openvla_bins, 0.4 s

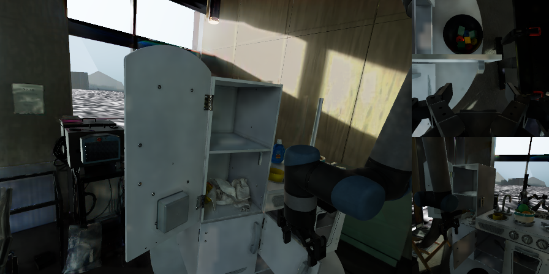R 257 315 555, 11 95 29, 38 23 -90, 77. Camera 780, 8 -97 -21

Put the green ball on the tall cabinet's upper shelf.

134 98 163 133 94 140 230
